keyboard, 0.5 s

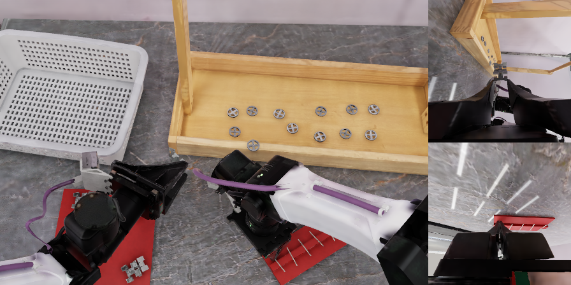R 101 820 211, 1 100 0, 80 0 60, 0. L -66 707 322, 46 20 86, 10 -98 18, 31. Camera 841, 0 88 47, 100 0 0

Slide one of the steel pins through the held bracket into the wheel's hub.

R> d2 r29 w15 i6 j5 x1 L> x31
